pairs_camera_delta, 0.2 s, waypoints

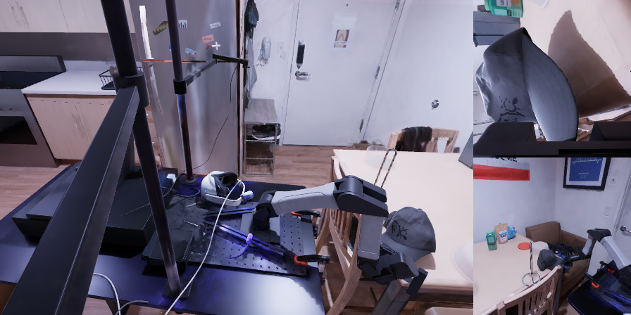R 552 337 937, 70 -8 71, -21 93 31, 17. Camera 831, 0 -84 -54

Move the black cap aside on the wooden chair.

position x=-2 y=+2 z=-2 rotation rx=-1.8 ry=+0.3 rz=+1.6 grip=-17
